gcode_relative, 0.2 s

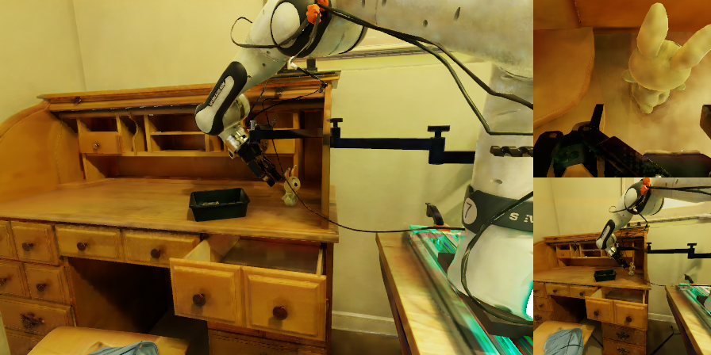R 427 -441 73, -68 2 -73, 2 100 1, 83. Camera 233 402 266, 26 -95 -20, -97 -26 -3

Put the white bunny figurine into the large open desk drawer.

G91 G1 X-11.2 Y2.9 Z-4.4 A0.2 B2.2 C-1.4 S83.2
